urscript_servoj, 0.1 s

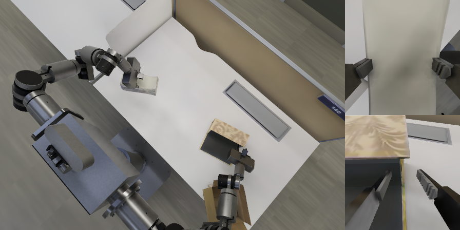R joints 135 -54 16 62 38 -18 -149, 589 -468 84, 71 21 -67, 28 -96 0, 42. L joints -135 -81 149 -111 -44 106 -23, 410 221 265, 15 -22 -96, -80 -60 1, 66. Camera 216 -236 1354, 17 17 -97, 71 -71 0
servoj([2.3592, -0.9400, 0.2864, 1.0778, 0.6590, -0.3129, -2.5963]) # right
rq_move(119) # right
servoj([-2.3594, -1.4181, 2.6019, -1.9297, -0.7646, 1.8438, -0.3931]) # left
rq_move(38) # left

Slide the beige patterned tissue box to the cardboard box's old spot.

servoj([2.4229, -0.9787, 0.1585, 0.9619, 0.7302, -0.2238, -2.5853]) # right
rq_move(143) # right
rq_move(173) # left
